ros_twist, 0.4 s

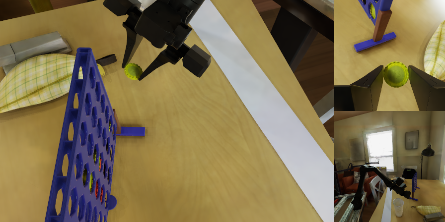R 478 -43 82, 73 -3 -68, 24 -92 30, 29. Camera 645 225 532, -30 -34 -89, -75 67 0

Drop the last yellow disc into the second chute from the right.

twist: {linear: {x: -0.014, y: 0.016, z: 0.033}, angular: {x: -0.09, y: -0.19, z: 0.02}}
gripper: {position: 0.024}
